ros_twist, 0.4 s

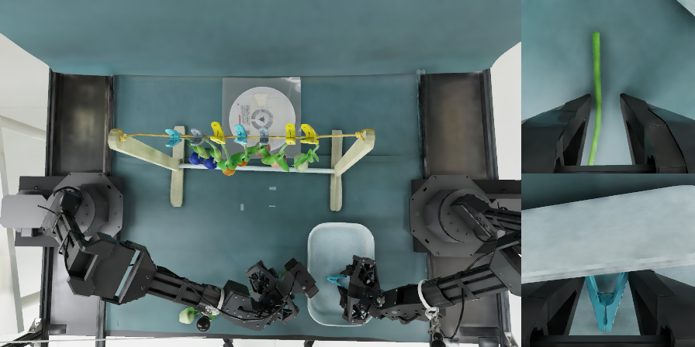R -173 -203 17, 6 25 -97, -98 19 -1, 29. L -172 -34 13, 17 -20 -96, -78 -63 -1, 19. Camera 7 -20 975, 10 4 -99, 1 -100 -3

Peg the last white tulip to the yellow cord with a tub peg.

right_twist: {linear: {x: 0.000, y: 0.001, z: 0.000}, angular: {x: 0.00, y: 0.00, z: 0.00}}
right_gripper: {position: 0.026}
left_twist: {linear: {x: -0.002, y: 0.001, z: 0.000}, angular: {x: 0.00, y: 0.00, z: 0.00}}
left_gripper: {position: 0.021}
